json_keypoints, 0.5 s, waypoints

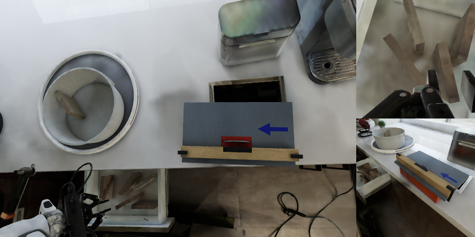R 258 213 61, 20 -42 -88, -93 -36 -4, 28. Camera 456 -173 881, 17 17 -97, 9 -98 -16
{"arm": {"points": [234.4, 263.8, 167.3, 280.5, 221.5, 62.0, 235.3, 204.2, 60.3]}}

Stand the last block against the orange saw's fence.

{"arm": {"points": [386.9, 282.3, 300.1, 400.3, 272.7, 178.9, 353.0, 278.0, 182.7]}}
